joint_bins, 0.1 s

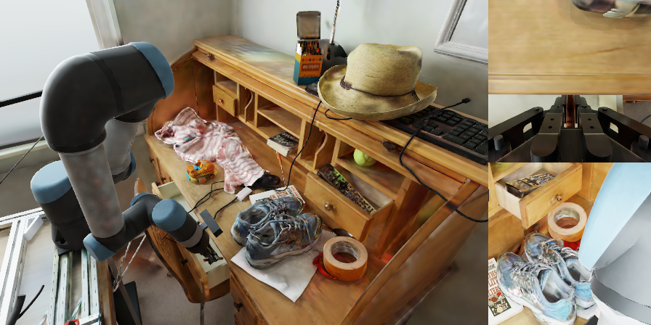R joints -248 -52 150 -197 -68 -67, 335 -234 77, 40 0 -92, 0 -100 0, 9. Camera 121 -761 856, 43 69 -58, 85 -53 0

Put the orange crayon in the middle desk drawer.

127 130 128 125 129 127 68
